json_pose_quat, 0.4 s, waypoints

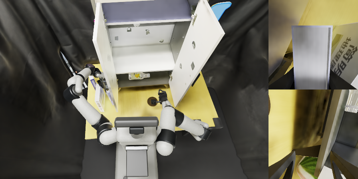R 426 -227 130, 88 15 -45, 42 19 89, 56. L 428 225 242, -23 -13 -96, -47 88 -1, 34. Camera -176 11 1321, 48 -1 -88, -3 -100 -1
{"right": {"position": [0.426, -0.227, 0.130], "rotation": [0.362, 0.510, 0.681, 0.382], "gripper": 0.056}, "left": {"position": [0.428, 0.225, 0.242], "rotation": [0.128, 0.241, -0.961, 0.036], "gripper": 0.034}}

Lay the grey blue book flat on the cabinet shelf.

{"right": {"position": [0.424, -0.225, 0.128], "rotation": [0.356, 0.511, 0.682, 0.383]}, "left": {"position": [0.430, 0.228, 0.252], "rotation": [0.123, 0.231, -0.964, 0.034], "gripper": 0.000}}
